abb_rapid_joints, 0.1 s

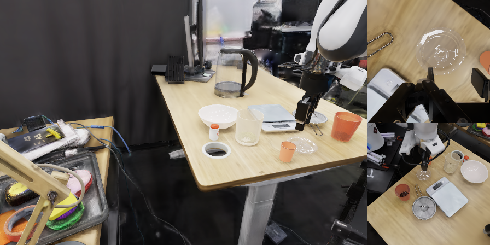R joints -25 6 8 -157 2 163 -23, 380 -118 89, 1 1 -100, -7 100 1, 55. Camera 207 528 411, 65 -58 -48, -67 -74 -2
MoveAbsJ [-25.0,5.6,7.8,-156.8,1.7,162.8,-23.0], vmax, fine, tool0;
g_MoveTo 55.1;

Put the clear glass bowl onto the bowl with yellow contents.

MoveAbsJ [-25.3,7.4,6.7,-157.5,-0.6,165.4,-23.8], vmax, fine, tool0;
g_MoveTo 55.0;
